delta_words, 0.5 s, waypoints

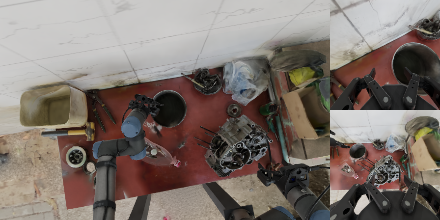R 409 924 -122, -9 88 46, 99 1 17, 88. L -92 1215 143, 15 89 43, 95 0 -32, 87. Camera 1343, 0 100 9, 100 0 0

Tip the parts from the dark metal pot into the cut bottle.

L left 163 up 160 near 105 tipaway 1 ccw 10 open 1
